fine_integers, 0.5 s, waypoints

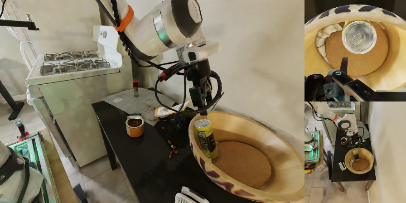R 550 -259 215, 11 -45 -89, 98 21 2, 80. Camera 175 -362 447, 60 60 -53, 72 -69 4
54976,-25859,21527,17257,21164,-3987,8010

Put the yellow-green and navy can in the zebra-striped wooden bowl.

52820,-24449,21838,17445,21598,-3949,7936
